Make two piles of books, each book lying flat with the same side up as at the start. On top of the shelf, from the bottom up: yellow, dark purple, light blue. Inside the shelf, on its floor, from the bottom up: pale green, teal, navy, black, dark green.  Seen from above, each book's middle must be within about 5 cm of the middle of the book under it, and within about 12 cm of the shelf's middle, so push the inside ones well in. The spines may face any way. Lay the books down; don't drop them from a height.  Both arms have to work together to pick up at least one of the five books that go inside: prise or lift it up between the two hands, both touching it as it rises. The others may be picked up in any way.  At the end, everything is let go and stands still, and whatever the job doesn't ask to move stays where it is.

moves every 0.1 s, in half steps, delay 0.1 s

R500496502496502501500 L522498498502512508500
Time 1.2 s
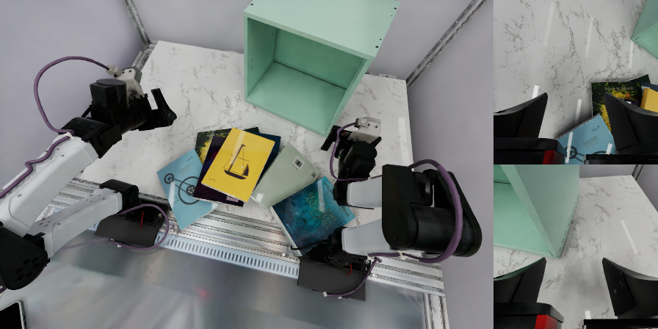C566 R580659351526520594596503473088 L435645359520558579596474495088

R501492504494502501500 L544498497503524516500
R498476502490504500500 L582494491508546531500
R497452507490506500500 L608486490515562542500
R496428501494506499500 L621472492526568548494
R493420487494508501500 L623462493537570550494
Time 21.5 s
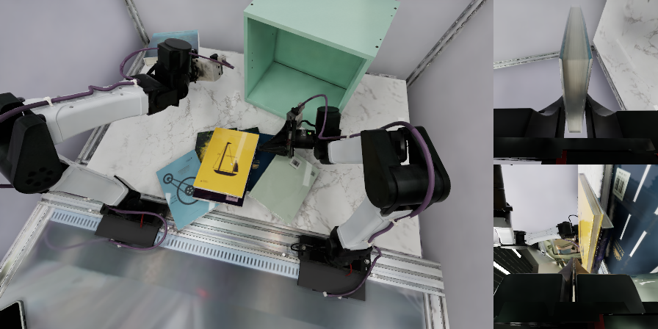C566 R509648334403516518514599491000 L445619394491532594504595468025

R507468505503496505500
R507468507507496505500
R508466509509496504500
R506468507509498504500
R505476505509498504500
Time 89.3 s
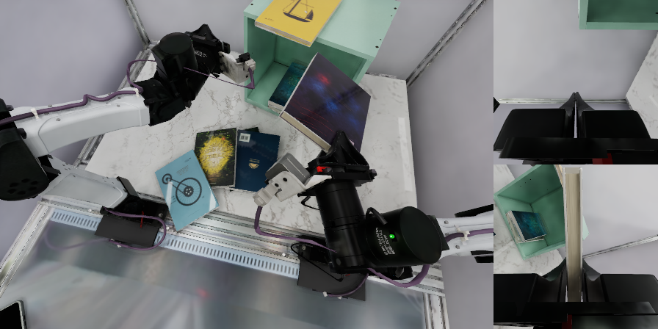C566 R537580304488499599541409504018 L477591385536501593500600499000

R384394563511482455490
R380412584506480460490
R386424601501482467490
R405448605497480474490
R421468602494480479490
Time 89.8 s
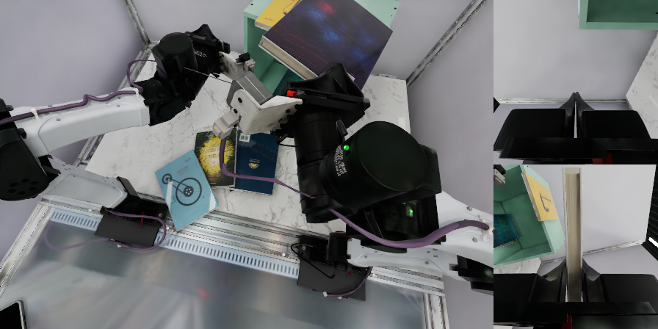C566 R527558318497496600527404497018 L477591385536501593500600499000

R436480595491480486490
R448488566492482491490
R459490568493484495490
R469496576491486496490
R476490593491488498490
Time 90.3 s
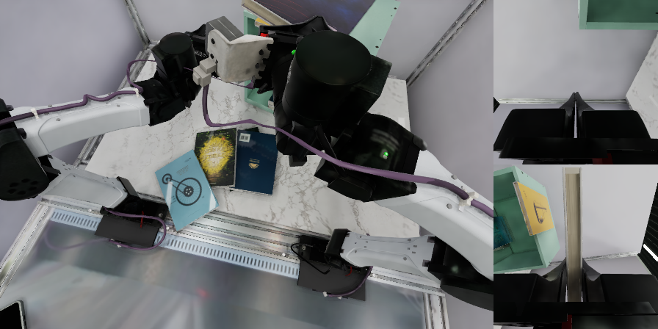C566 R522554333497499600519402500018 L477591385536501593500600499000

R478492574494490499490
R480496571494488499490
R484498573494486501490
R492492589495488503490
R494492573495490505490
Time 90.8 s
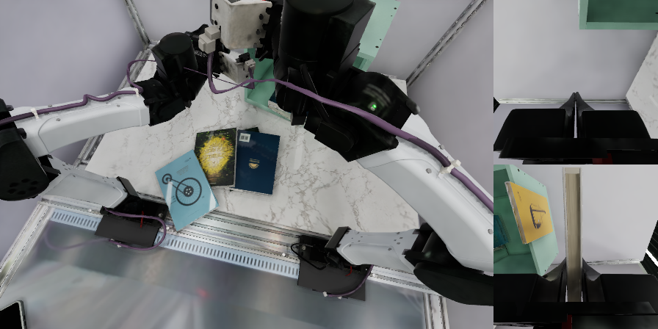C566 R524553347498504600516401504018 L477591385536501593500600499000

R494498573495488503490
R494498573495484503490
R501496586497484505490
R500494569499486506490
R498500572497486505490
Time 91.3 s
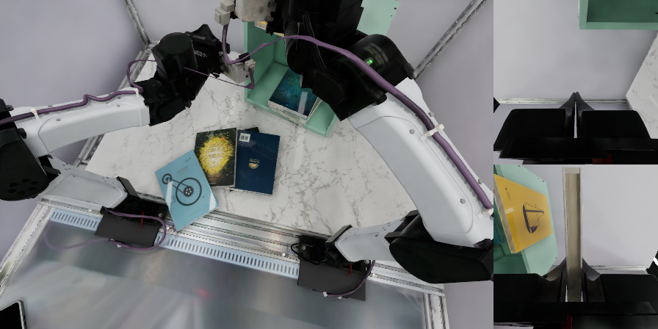C566 R529555361500510599514401510018 L477591385536501593500600499000

R494500573496480503490
R498494582499478504490
R499500584499478504490
R498506580498478500490
R486518560502478502490
